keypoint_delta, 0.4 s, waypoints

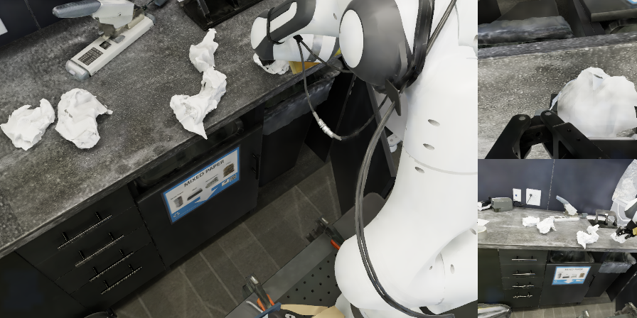R 106 865 853, -17 94 29, -87 -1 -50, 67. Camera 942, 0 85 53, 100 0 0

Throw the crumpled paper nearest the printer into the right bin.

R558480473436504461505489504
